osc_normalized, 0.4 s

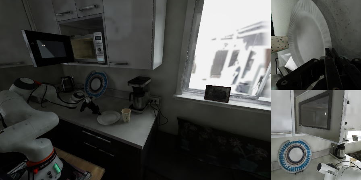R 514 21 23, -8 -82 -56, 4 56 -83, 6. Camera -188 -683 644, 86 36 -36, 38 -92 -2

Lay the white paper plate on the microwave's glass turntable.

[-0.002, 0.010, 0.088, -0.190, 0.014, 0.005, 1.00]
